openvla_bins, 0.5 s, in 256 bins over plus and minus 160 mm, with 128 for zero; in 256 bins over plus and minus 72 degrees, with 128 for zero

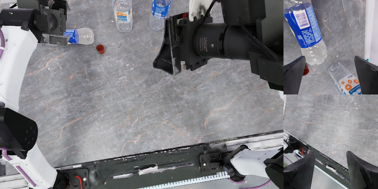R 55 -83 417, -63 -21 74, 76 -38 53, 55. L -268 -250 666, -19 -35 92, 14 -93 -33, 85. Camera 741, 2 -18 -98

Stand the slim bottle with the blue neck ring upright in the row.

128 128 128 128 128 128 162 115 123 133 127 130 122 254
